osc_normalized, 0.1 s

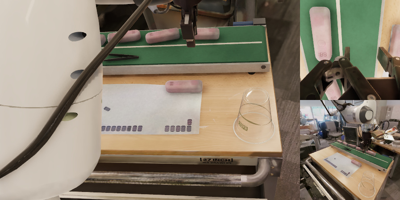R 651 -88 97, 0 0 -100, -100 2 0, 48. Camera -120 -195 697, 66 22 -72, 15 -98 -16

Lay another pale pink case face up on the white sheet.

[0.062, -0.017, 0.005, 0.000, 0.000, 0.000, -0.11]
